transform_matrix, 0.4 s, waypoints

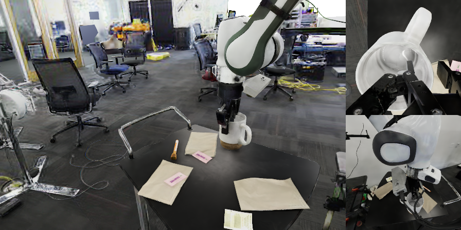R 528 -170 88, 0 0 -100, 17 99 0, 40. Camera 372 534 470, 41 -81 -42, -90 -43 -6
matrix: -0.985 0.171 0.004 0.528 0.171 0.985 0.000 -0.170 -0.004 0.000 -1.000 0.088; gripper: 0.040

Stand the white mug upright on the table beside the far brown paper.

matrix: -0.985 0.171 -0.002 0.526 0.171 0.985 0.002 -0.170 0.002 0.002 -1.000 0.109; gripper: 0.055
